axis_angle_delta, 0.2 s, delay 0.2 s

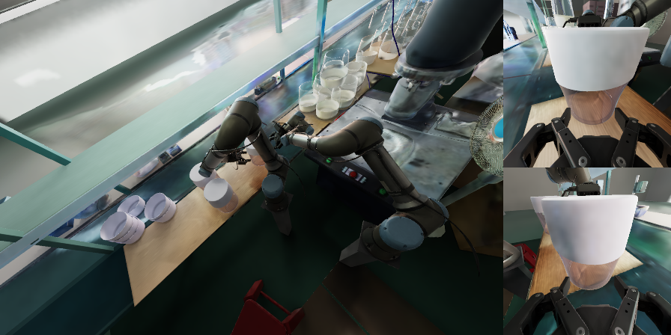R 355 485 78, -66 55 -50, 64 77 0, 88. L 219 598 77, 66 -56 -50, -65 -76 0, 87. Camera -327 -4 966, 41 47 -79, 48 -84 -25

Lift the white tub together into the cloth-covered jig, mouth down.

right position: -0.6 0.2 0.0; rotation: 0.60 0.78 0.16 0.1
left position: 0.2 -0.3 0.0; rotation: -0.77 -0.15 -0.62 0.4; gripper: 8.7
